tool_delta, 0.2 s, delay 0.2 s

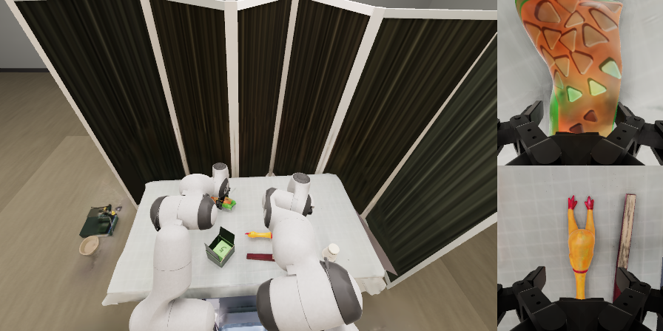R 224 948 540, 0 100 0, -2 0 -100, 85. L -128 1126 757, 0 100 -2, 36 1 93, 85. Camera 1150, 2 72 70, 100 -3 0

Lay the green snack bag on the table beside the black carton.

R500500500500500500501 L504512508499501500499
